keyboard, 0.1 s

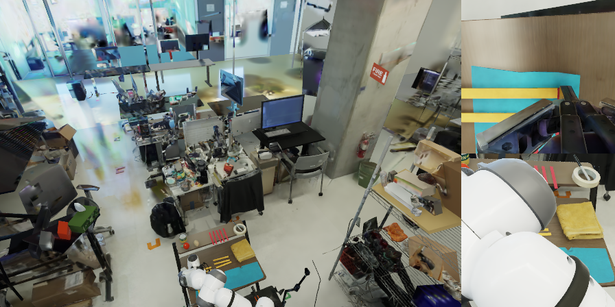R -270 2018 1073, 1 100 -1, -33 1 94, 0. Camera 2040, 0 57 82, 100 0 0

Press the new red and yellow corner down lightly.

-
